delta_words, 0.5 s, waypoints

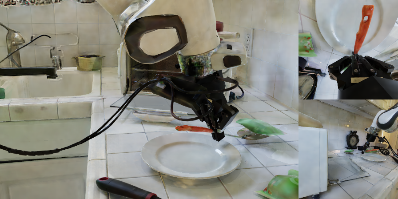R 154 284 669, 28 94 19, -57 0 82, 6. Camera 330, 0 29 96, 100 0 0

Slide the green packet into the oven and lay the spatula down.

R left 111 up 61 away 49 tipaway 1 ccw 12 tipright 1 close 6
